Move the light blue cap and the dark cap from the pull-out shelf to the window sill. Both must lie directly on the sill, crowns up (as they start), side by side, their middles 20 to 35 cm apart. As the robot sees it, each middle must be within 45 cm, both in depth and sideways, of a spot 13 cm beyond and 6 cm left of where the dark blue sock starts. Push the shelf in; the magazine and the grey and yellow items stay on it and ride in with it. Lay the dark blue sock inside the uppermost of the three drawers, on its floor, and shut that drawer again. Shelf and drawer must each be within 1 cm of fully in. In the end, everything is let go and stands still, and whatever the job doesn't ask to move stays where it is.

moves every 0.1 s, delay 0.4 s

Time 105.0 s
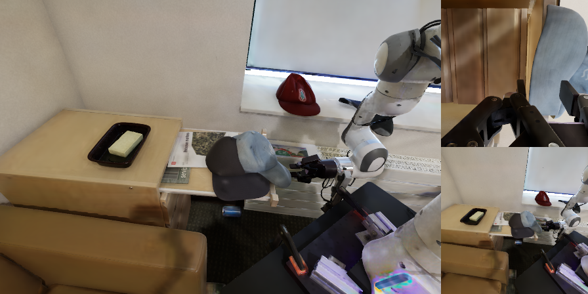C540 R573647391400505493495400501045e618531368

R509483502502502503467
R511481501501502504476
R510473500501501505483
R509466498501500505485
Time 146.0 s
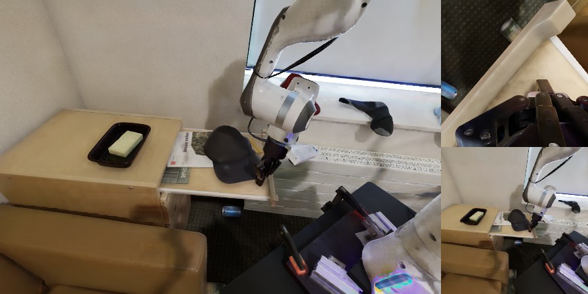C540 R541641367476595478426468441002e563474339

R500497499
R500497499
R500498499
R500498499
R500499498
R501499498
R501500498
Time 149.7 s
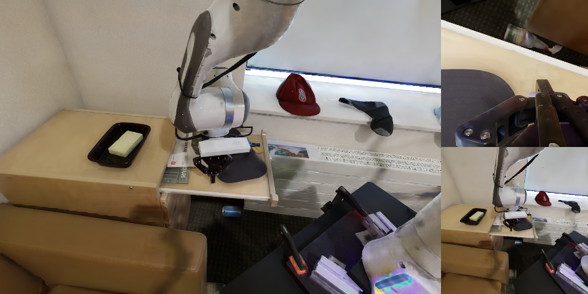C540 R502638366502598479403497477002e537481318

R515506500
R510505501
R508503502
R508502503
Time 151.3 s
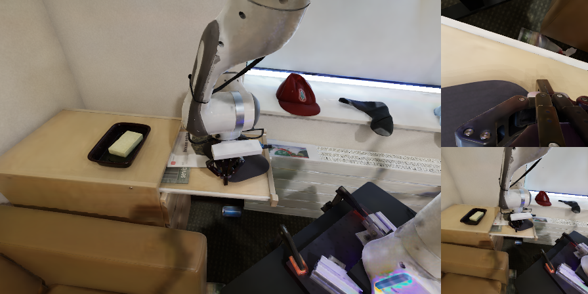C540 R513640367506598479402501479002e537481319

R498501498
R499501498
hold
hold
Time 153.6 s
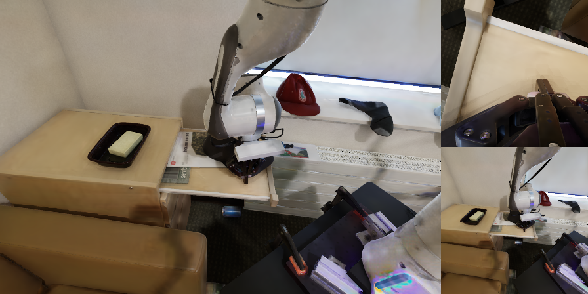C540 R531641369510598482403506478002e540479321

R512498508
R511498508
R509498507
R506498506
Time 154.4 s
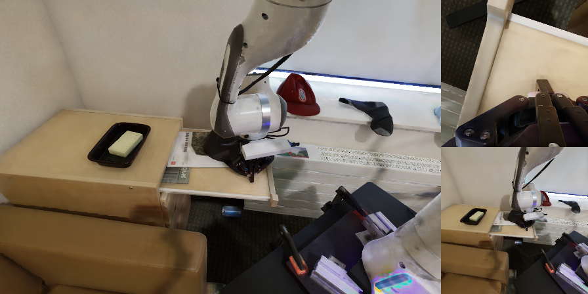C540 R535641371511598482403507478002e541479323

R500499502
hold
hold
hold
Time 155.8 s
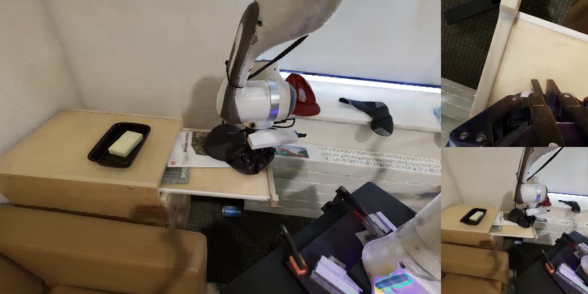C540 R537632373505598483402501478015e548472322

R521478511505509526507
R518481512504508527510
R516485515503508528500
R517489520502508528506
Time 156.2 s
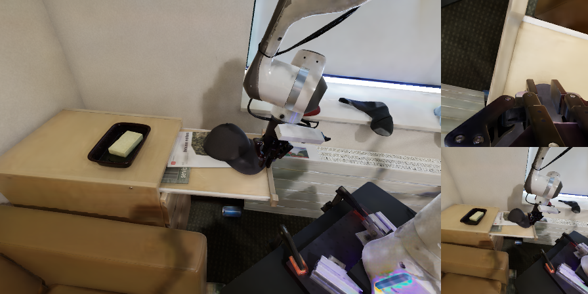C540 R545625375479597487404477486025e563464325

R519492525502508528500
R520496532502507528500
R521502538501507527500
R522509542500506527500
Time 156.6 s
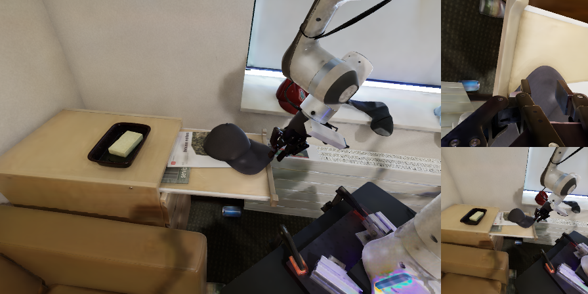C540 R552619379453588493412453492035e576460328

R523515543499506527500
R522521541498505527500
R521525539498505526500
R516532533498504527500
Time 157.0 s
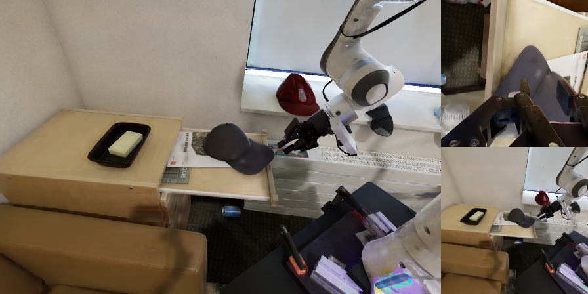C540 R558614384432573497427432496038e584462334

R511537528499503527500
R503545521499502528500
R498552516500502529500
R494556513500503529500
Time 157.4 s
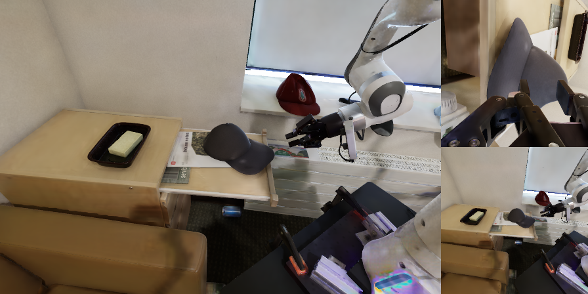C540 R567614396413549503451413500038e594475350

R492558511501503530500
R493546509501502522500
R494533509500502514500
R495520509500501508500
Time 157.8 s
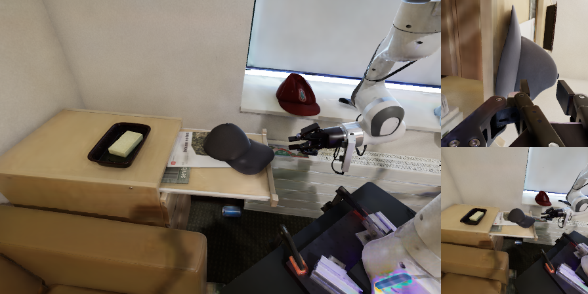C540 R570622400403524505476403501038e605495362

R494509510500501504500
R494504510
R494504508
R495506504
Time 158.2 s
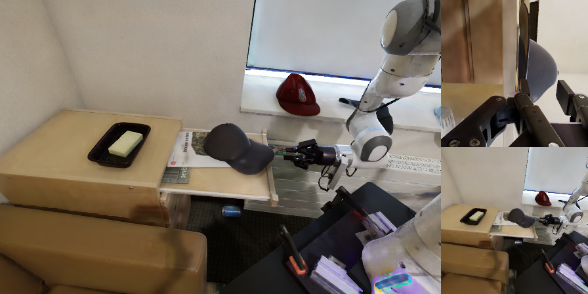C540 R569633399400505507495400501038e614516368

R497507501
R498506499
R499503499
hold
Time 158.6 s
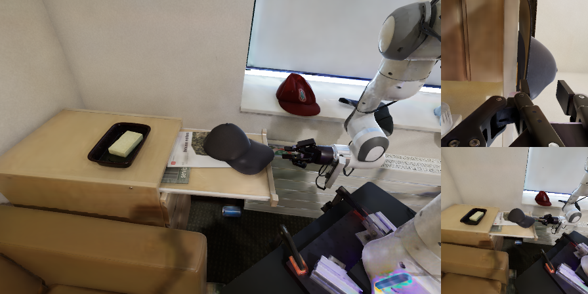C540 R569633402400503507497400499038e614519368

hold
R500498501
hold
hold
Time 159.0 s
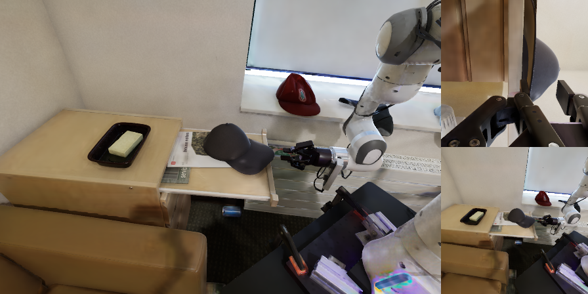C540 R568635402400501508499400501038e614521368

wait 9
R501500498
R501500498
R501500498
hold
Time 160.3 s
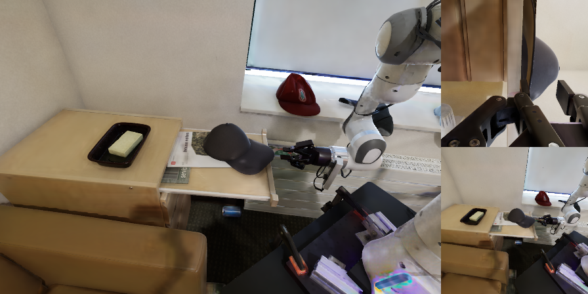C540 R568635402400501508499400501038e614521368

hold
hold
hold
hold
hold
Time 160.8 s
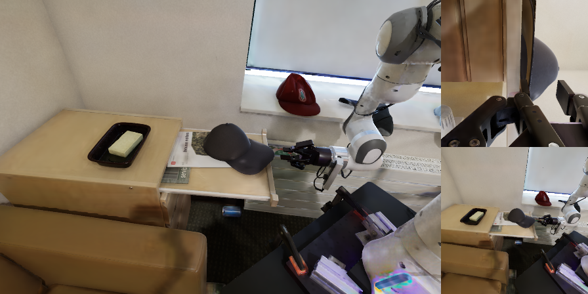C540 R568635402400501508499400501038e614521368

hold
R487502500
R475503500
R468503501
R465503503
R471502504
R480501505
R490500505501502500482
R497500505501502500482
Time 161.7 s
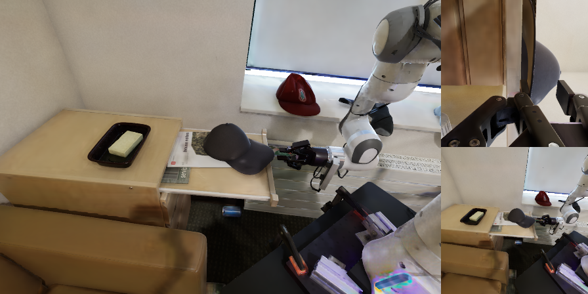C540 R563635401400501506499400502038e611521369

R499500505501502500465
R500499505501502500476
R500485505501502503484
R500470504501502506494
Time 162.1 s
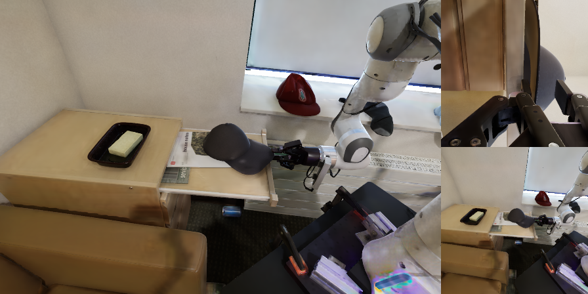C540 R557636401400502505498400502030e608520369

R500450504501502508500
R500434503501502509500
R502422502501502509500
R503415501500502509499
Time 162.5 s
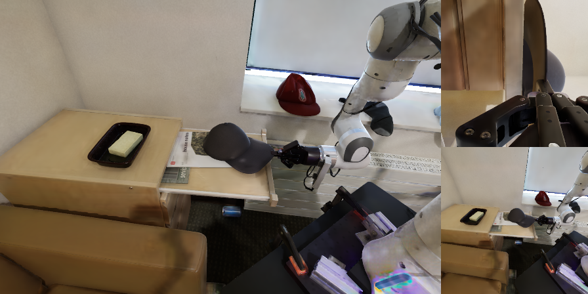C540 R557635402400502505498400502001e608519369

R503412499500501508499
R503412497500501508499
R503435496500500506499
R503458495500500505499
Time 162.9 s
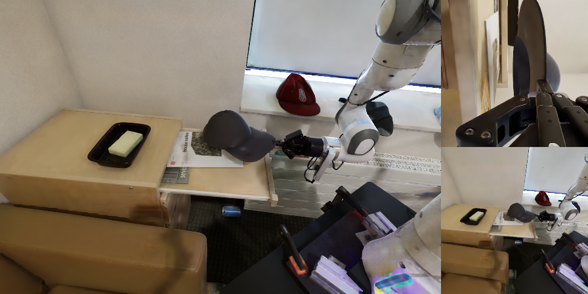C540 R556620403400496506504400500001e608510367

R503478495499500504499
R503490496499500503499
R504495497499500503499
R504495499499500503499
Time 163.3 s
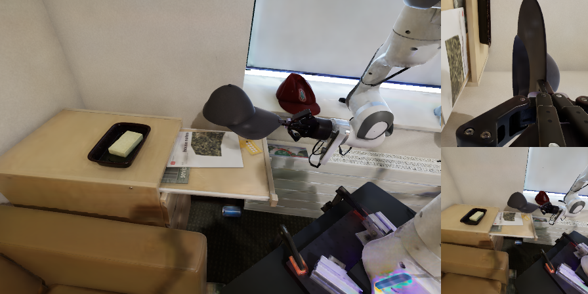C540 R556599404401491507509400499001e609495362

R504494501500500503499
R502495502
R501497502
hold
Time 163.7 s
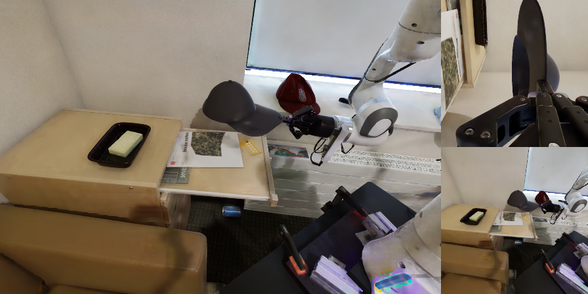C540 R556596402401490507510400500001e609492360

hold
R499501501
hold
hold
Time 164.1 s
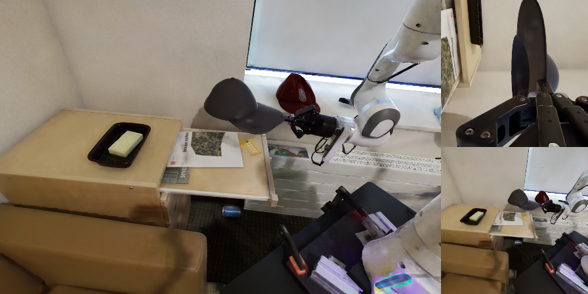C540 R557595402401488508512401500001e611492360

hold
hold
R500502500
R500502500
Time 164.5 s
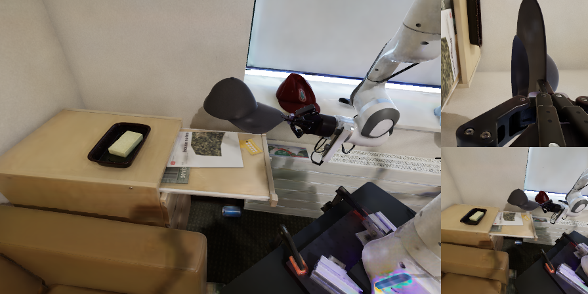C540 R557594403401488507512401500001e611492360

R500502500
R500502500
R500502500
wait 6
R514495501500503500499
R528490502500507500499
R541485503500510500499
R537484503500510501500
R539479502500511501499
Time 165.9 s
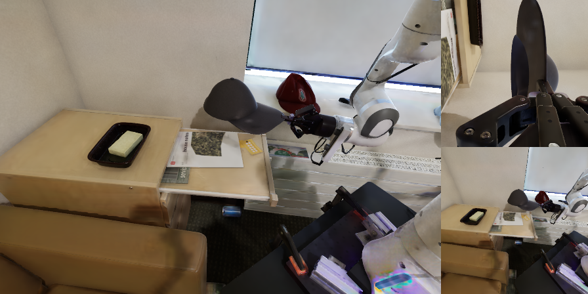C540 R557595403401488507512401500001e611492360

R539476501500511501499
R542474501500512501499
R534477500500510500499
R536476500500511500499
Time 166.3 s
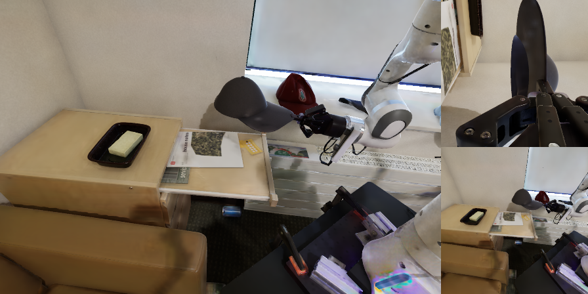C540 R567594404402488513512401499001e614491359

R537476500500512501499
R541474501500513501499
R533478501500511501500
R536478502500512501499
